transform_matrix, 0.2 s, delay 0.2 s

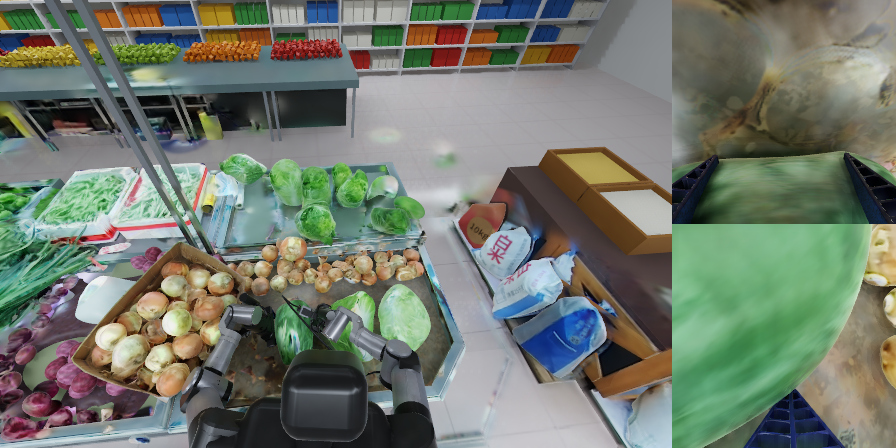R 529 70 56, 47 46 -75, 88 -33 35, 0. L 463 232 36, 18 -24 -96, 96 25 12, 103. Camera -65 -49 1292, 69 2 -72, 2 -100 0
right matrix: 0.087 0.877 0.473 0.529 0.821 -0.332 0.464 0.070 0.564 0.348 -0.749 0.056; gripper: 0.000
left matrix: -0.211 0.961 0.178 0.463 0.939 0.249 -0.236 0.232 -0.272 0.117 -0.955 0.036; gripper: 0.103

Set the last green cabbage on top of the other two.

right matrix: 0.061 0.892 0.447 0.512 0.782 -0.321 0.534 0.081 0.620 0.318 -0.718 0.089
left matrix: -0.180 0.959 0.221 0.467 0.897 0.252 -0.363 0.201 -0.404 0.133 -0.905 0.073
